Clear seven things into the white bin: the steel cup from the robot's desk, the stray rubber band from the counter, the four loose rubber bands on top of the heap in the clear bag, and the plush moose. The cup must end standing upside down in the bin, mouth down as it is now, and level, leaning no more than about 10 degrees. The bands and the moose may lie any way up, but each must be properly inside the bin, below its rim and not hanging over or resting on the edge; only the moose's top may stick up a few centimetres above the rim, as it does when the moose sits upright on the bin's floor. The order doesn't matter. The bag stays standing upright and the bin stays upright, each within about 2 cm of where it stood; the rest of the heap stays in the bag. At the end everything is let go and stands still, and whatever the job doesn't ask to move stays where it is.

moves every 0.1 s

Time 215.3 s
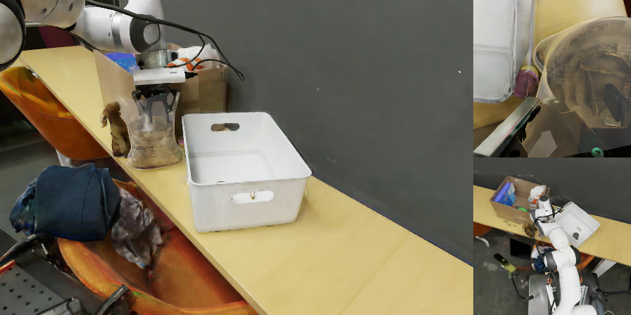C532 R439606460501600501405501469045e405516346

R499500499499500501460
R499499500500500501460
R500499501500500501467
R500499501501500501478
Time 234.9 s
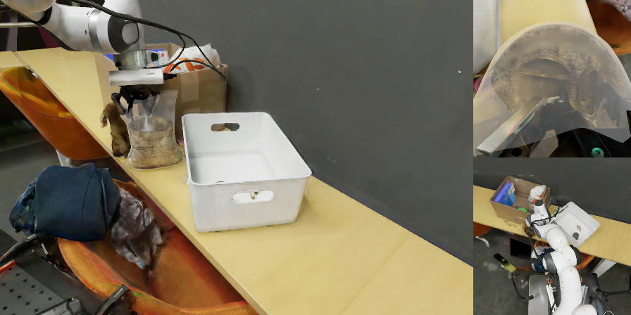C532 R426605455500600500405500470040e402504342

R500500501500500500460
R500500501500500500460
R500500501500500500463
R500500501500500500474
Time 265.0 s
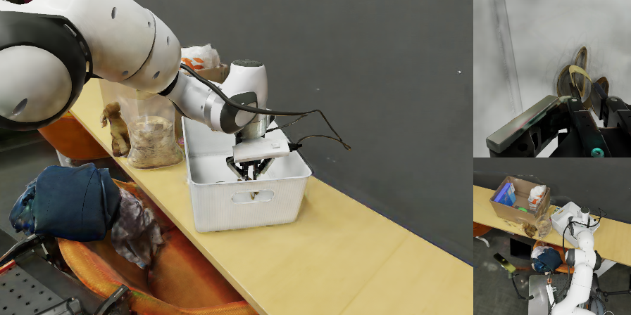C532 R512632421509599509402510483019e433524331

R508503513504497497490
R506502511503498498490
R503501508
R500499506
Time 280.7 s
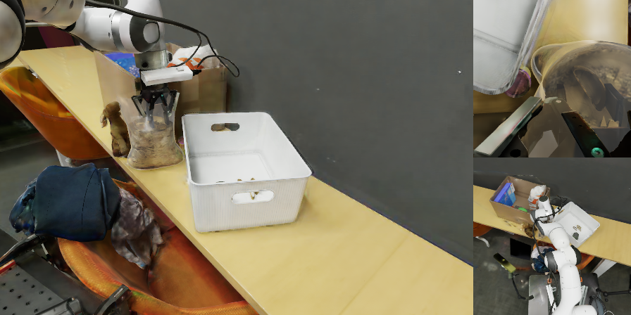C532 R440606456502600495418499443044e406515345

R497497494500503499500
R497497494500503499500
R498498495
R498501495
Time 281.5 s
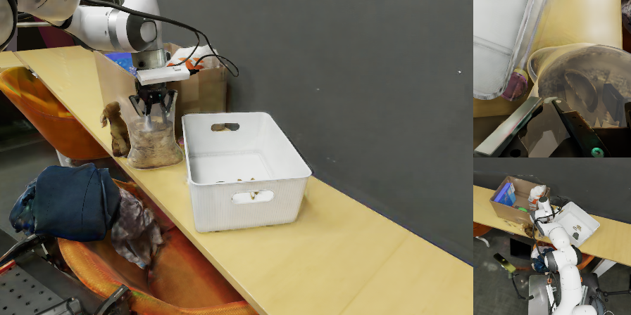C532 R439606454503600495416500445044e406512344

R501500502
R502499502
R502499502
R502499502
R501499502
R501499502
R501499502
R501500502
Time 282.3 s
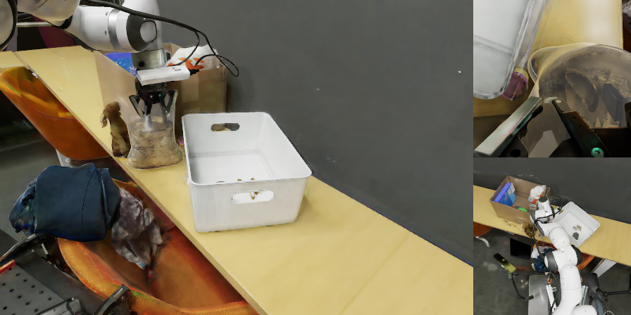C532 R439605454503600496416500445044e406512344

hold
hold
hold
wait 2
R500502500499500500460
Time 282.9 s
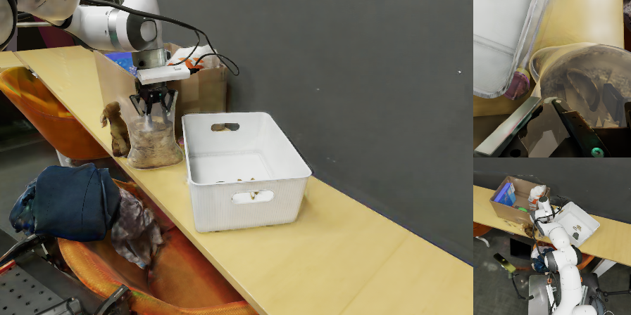C532 R440605454503600496416500445042e406512344

R500502500499500500460
R499502500499500501460
R499501500499500501470
R498500499499500501480
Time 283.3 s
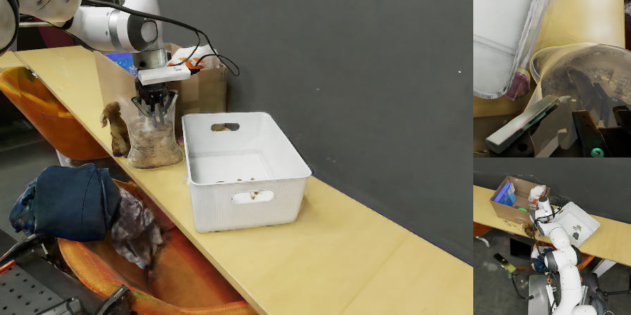C532 R440605455503600495416500445020e406513344

R499500499500500500480
R499500499500500500480
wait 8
R492495505
R486490512
R483478514
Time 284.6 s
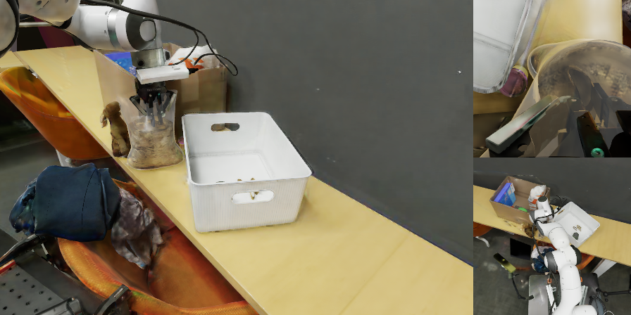C532 R437604455503600495417500444020e405513345

R485467516501500499490
R491450513503501499490
R497437509504502499490
R501425503505502498490
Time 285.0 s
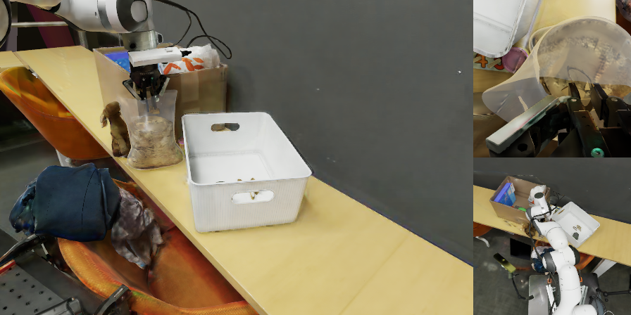C532 R434595460504600498417502444020e403512345

R502418499505502498490
R512431491504504499490
R523448483503506499490
R531466479503507500490
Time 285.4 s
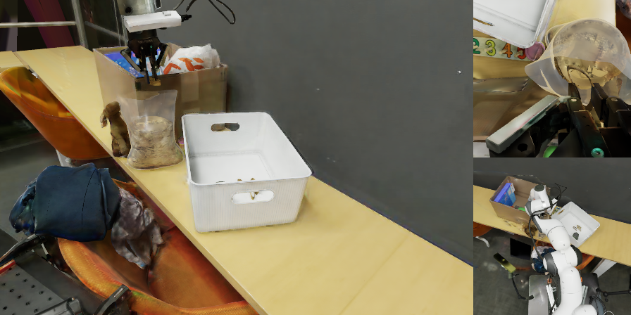C532 R437573461507600504417508445020e402503341

R538485475502508501490
R541496474502508501490
R542501476503508501490
R529501483504507501490
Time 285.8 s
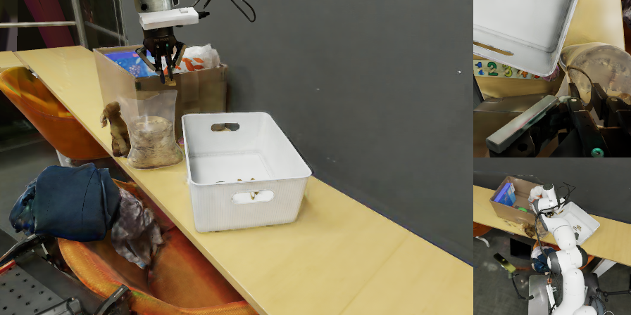C532 R449570454508600504413509451020e406498337

R529501484504507501490
R530500483505507501490
R535501481505508501490
R528499484505507501490
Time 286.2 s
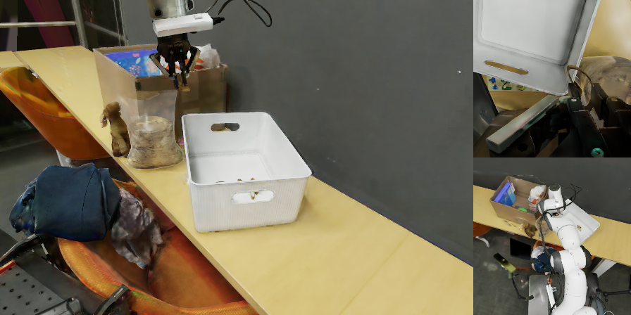C532 R461572449509599505410511457020e410496334

R530501483505507501490
R531503483505507501490
R536505482505508501490
R528503486505506501490
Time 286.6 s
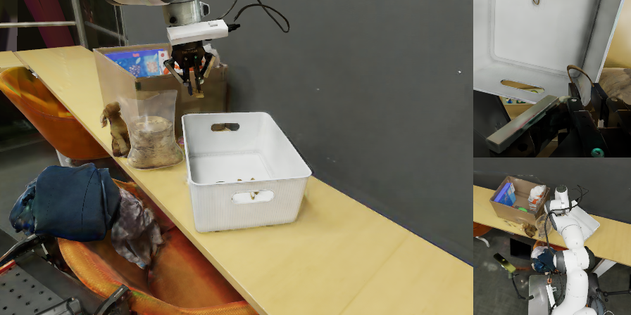C532 R471575444510599507408512462020e413495331

R530505485505507501490
R531507485505507501490
R535509483505508501490
R527506487505506501490
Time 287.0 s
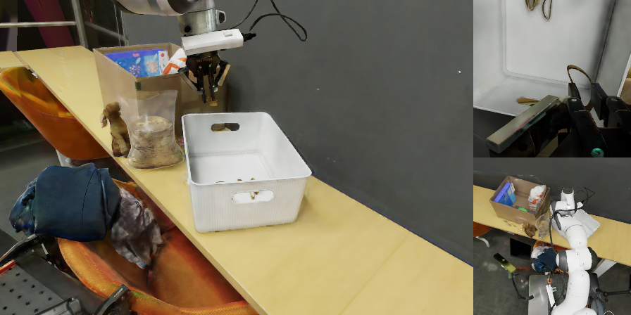C532 R481578439511599508406513468020e416495330

R529510488505507501490
R530514489506507501490
R535518488506508500490
R528515492506507500490
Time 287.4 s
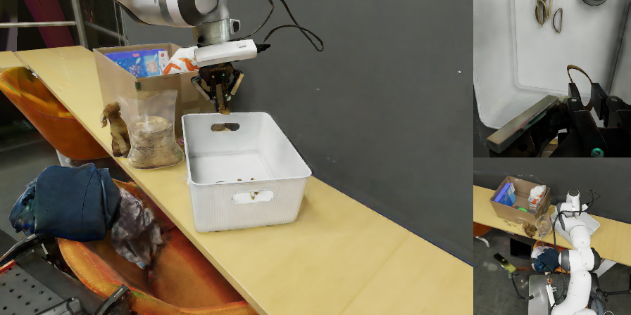C532 R490582434512599509405514474020e419496328

R528521493505506500490
R527525494505506501490
R530530493506506501490
R525524496505505501490
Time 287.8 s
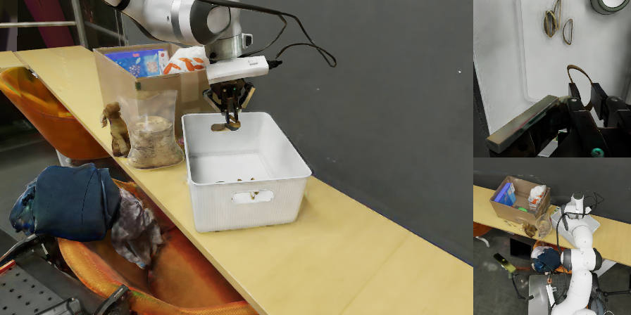C532 R497589431512599510404515478020e422498328

R524528496505504500490
R523531497504502500490
R523537498504502500490
R519529499504501500490
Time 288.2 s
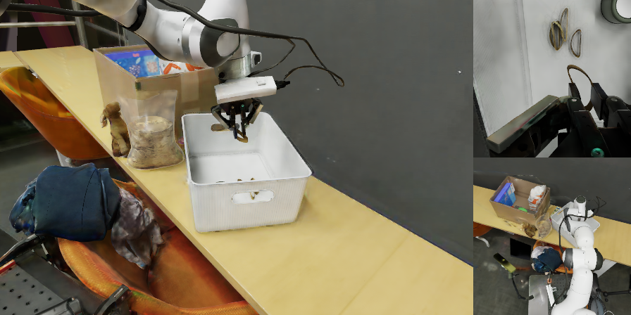C532 R502599428513599511403515481020e425502328

R520532500504500500490
R520534501504500500490
R522538501504499500490
R519529503504499500490
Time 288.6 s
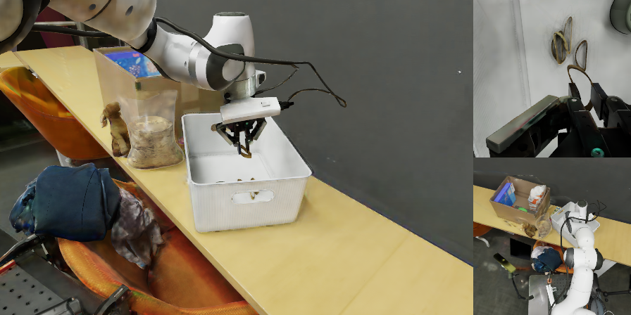C532 R505610426512599511403514481020e428508329

R521532504504499500490
R521533504504500500490
R522534505504500499490
R519526506504500499490
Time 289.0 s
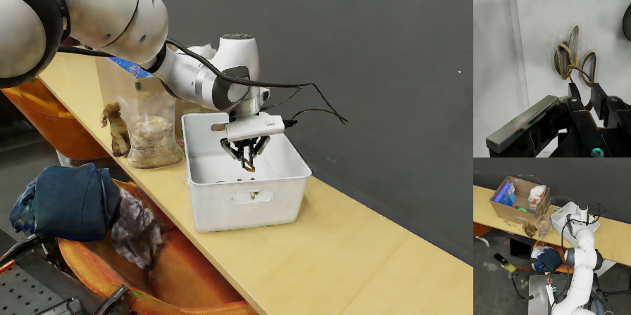C532 R508620424512599510403514481020e431514330

R519524506504499499490
R518520506504499499490
R518517506504499499490
R516513506504500499490
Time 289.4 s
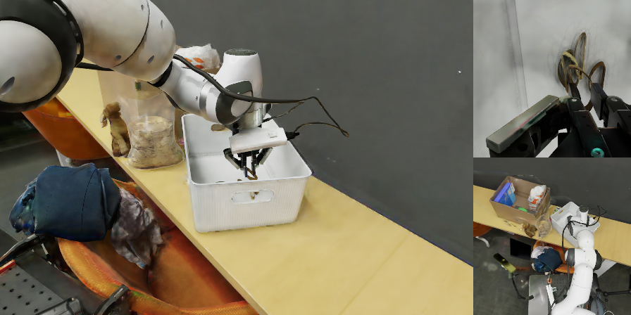C532 R511627424512599511403514481019e432519330

R515511506504500499490
R514510506504500499490
R513509506504499499490
R513509506504499499490
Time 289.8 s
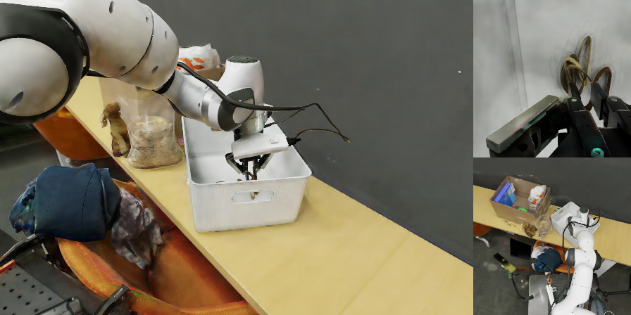C532 R512630423512599511403514481019e433522331

R513509505504499499490
R513509505503500499490
R513507505503500499490
R512504506503500499490
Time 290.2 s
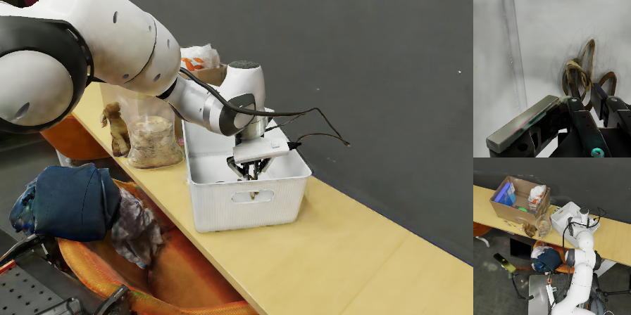C532 R513633423512599511403514481019e433525331

R511502506503499499490
R510501505503499499490
R509500505503499499490
R509500504503500500490
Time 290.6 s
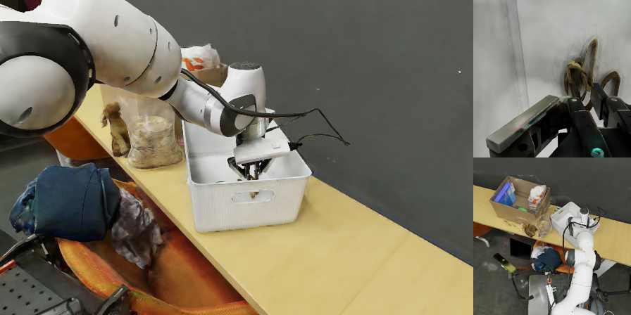C532 R513633424512599512403514481019e434526331

R508500504
R506501503
R504502502
R501502502
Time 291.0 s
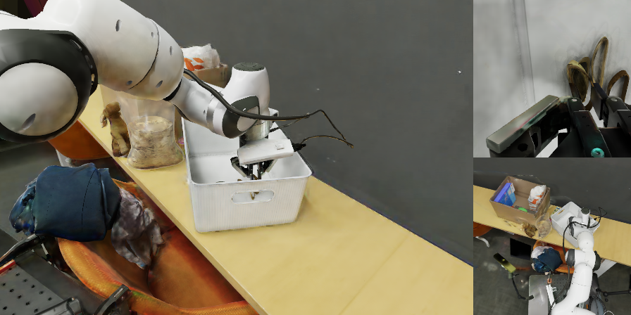C532 R515633424512598514403515482019e434527331

hold
hold
hold
hold
hold
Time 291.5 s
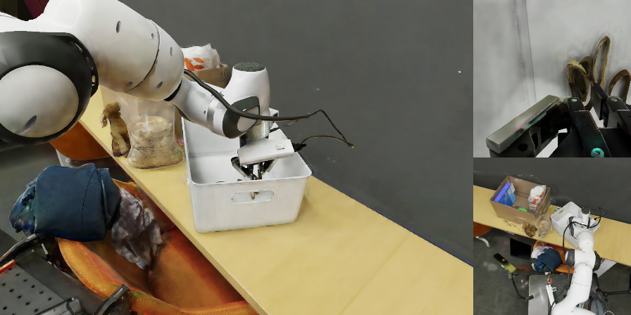C532 R516633425512598514403515482019e434528331

R499501500500500500519
R499500500500500500519
R499500500500500500519
R499499499500500500510
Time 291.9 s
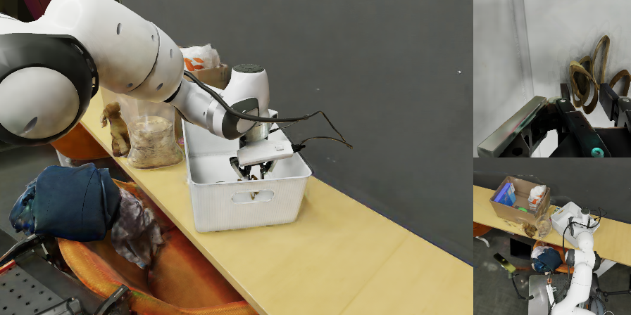C532 R515634425512598514403515482038e434528331

R500497499
R500496499
R500496498
R500496498
R500496498
R500497499
R499497499
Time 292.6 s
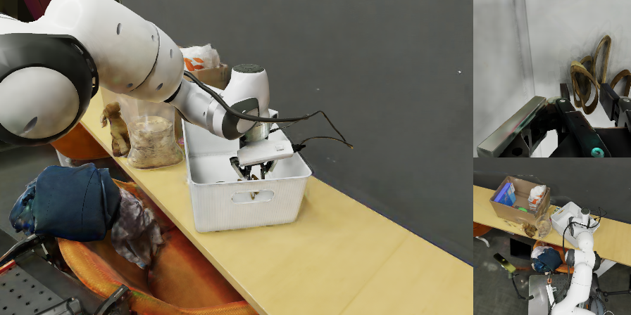C532 R516634425513598514403515482038e434528331

R499498498
R498499498
R498500498
R498501498
R498501498
R498501498
R498500498
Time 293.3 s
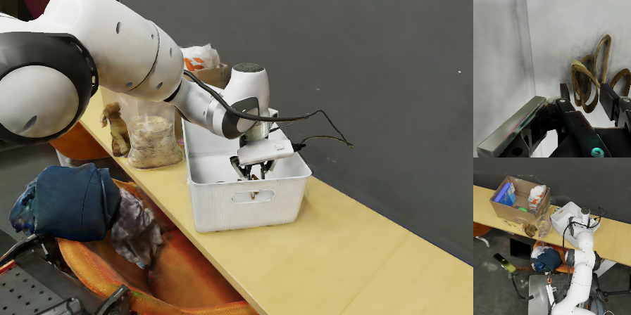C532 R516633425513598514403515482038e434528331

R498500498
R499499499
hold
hold
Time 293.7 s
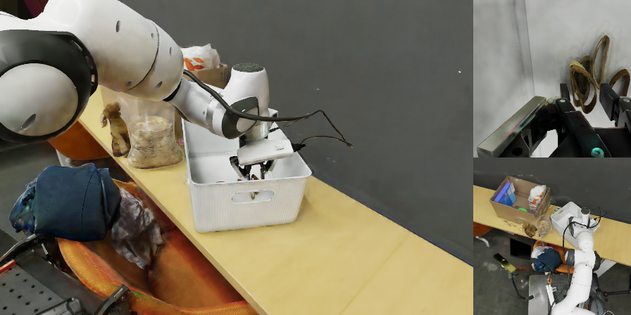C532 R515633425512598514403515482038e434528331

hold
hold
hold
R493478501500500500528
R487455503500500500528
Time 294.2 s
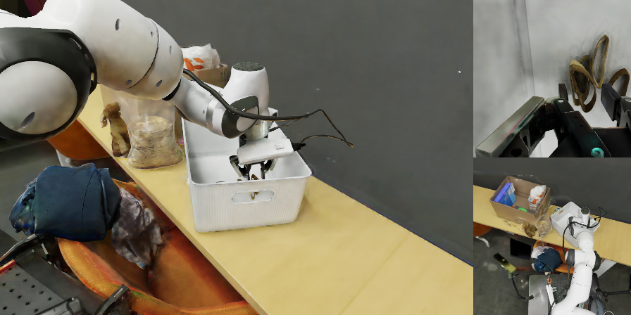C532 R515631425513598514403515481046e433525331

R481434505500500500525
R476421506499500500515
R470419506499501501505
R467422505
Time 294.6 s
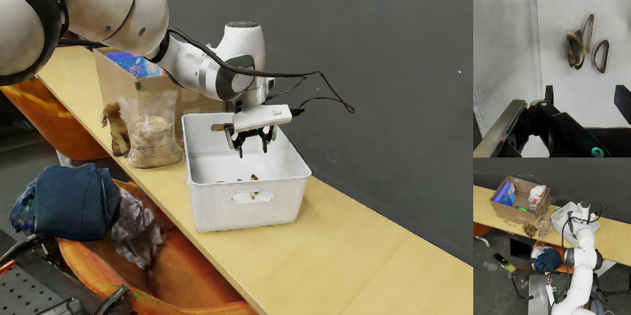C532 R512612427513598515403516480066e430513330

R460430506499501501500
R456436507499500500500
R448444510500495499500
R443449513500491498500
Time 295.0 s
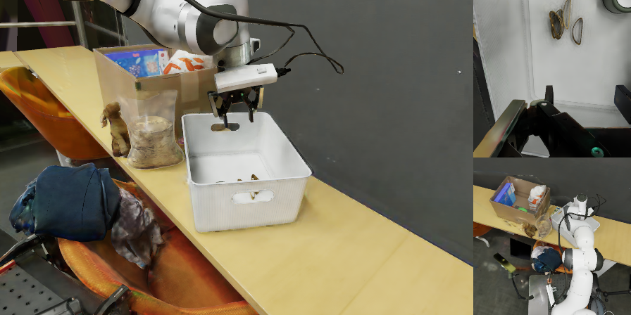C532 R499588431512598516404516477066e422497326

R444460512500490497500
R449469510499490496500
R455476508499489495500
R470484505499492495500
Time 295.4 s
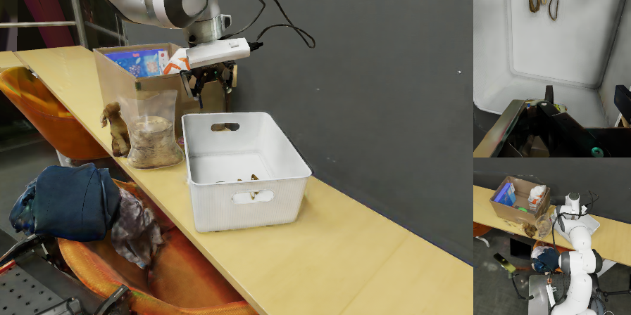C532 R484579435511598517406516469066e415488324

R472487507499491495500
R471487510500491494500
R466485514500489494500
R473487513501491494500
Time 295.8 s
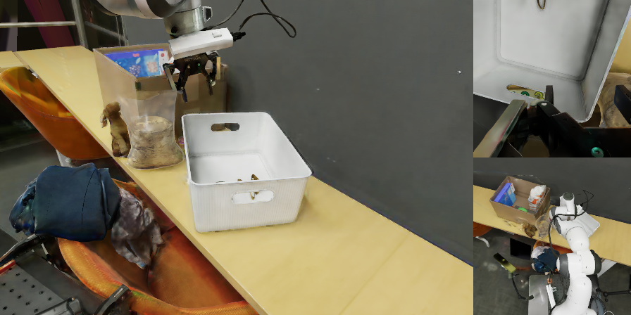C532 R472575437511598517410517461066e411484322

R471487515501491494500
R469489515502490494500
R465489518502489493500
R473491516502491494500
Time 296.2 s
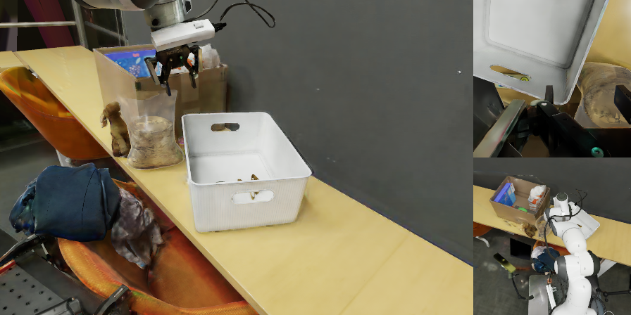C532 R462572440511598518413518454066e407481321

R471492517502491493500
R470493519503491493500
R465493521503490493500
R472494519503492494500
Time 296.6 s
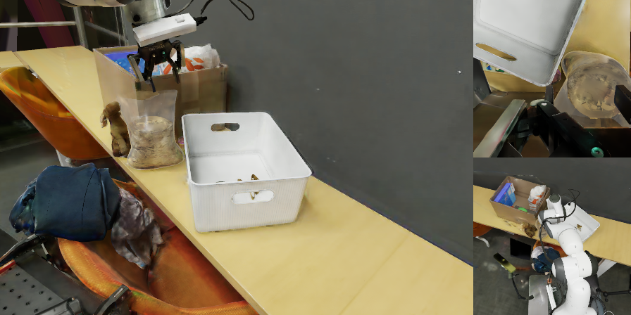C532 R449571443512598518418520446066e403479321

R470495519503492494500
R469495520504492494500
R465496522504491494500
R472496520504493494500
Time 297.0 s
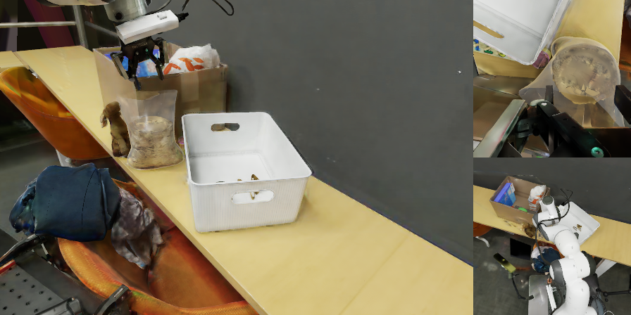C532 R438571446512597520423522440066e400478321

R470496521504493494500
R468496522504492494500
R463496524504492494500
R470496522504494495500
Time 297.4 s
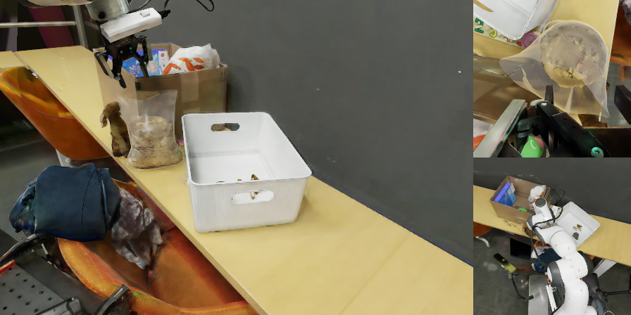C532 R427571450512597521429523433066e397478322

R469496522505494495500
R467496523505493495500
R463496525505492495500
R470496523505494495500
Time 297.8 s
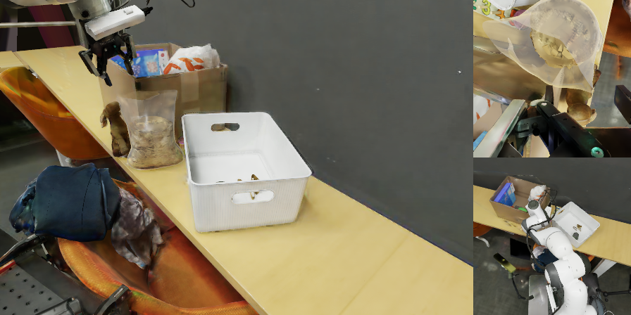C532 R416571453512597522435525428066e394478323

R468498525505494495500
R466499527505493495500
R461501529505492495500
R469502528505494496500
